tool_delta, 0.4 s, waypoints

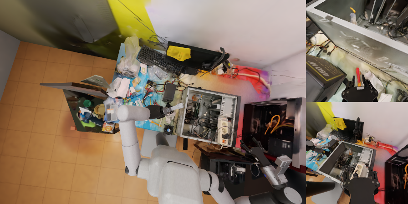R 583 698 -171, -14 58 80, 99 1 17, 70. L 187 1064 45, 47 87 17, 34 0 -94, 28. Camera 1111, 0 100 10, 100 0 0

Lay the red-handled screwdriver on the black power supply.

L492501538503500494499
